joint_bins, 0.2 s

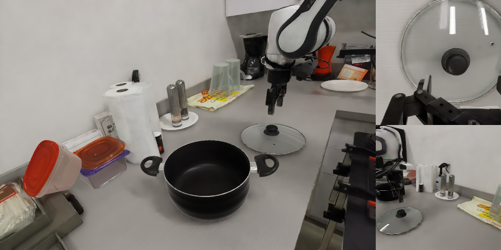R joints -6 4 -9 -146 -2 151 -10, 442 -120 126, 0 -1 -100, 4 100 -1, 84. Camera 251 594 445, 60 -66 -45, -77 -62 -12

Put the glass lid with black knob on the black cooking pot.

128 131 128 128 129 131 127 255
